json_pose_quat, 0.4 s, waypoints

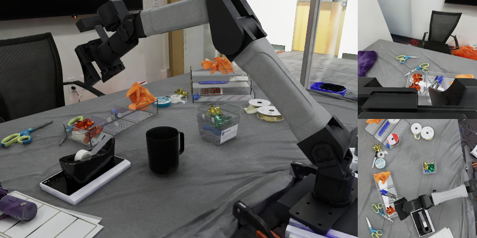R 633 122 191, 82 22 -53, 29 -96 4, 65. Camera -168 542 440, 68 -62 -39, -68 -73 -2
{"arm": {"position": [0.633, 0.122, 0.191], "rotation": [0.051, -0.865, -0.137, -0.481], "gripper": 0.065}}

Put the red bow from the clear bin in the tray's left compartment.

{"arm": {"position": [0.597, 0.117, 0.181], "rotation": [0.053, -0.900, -0.112, -0.418]}}
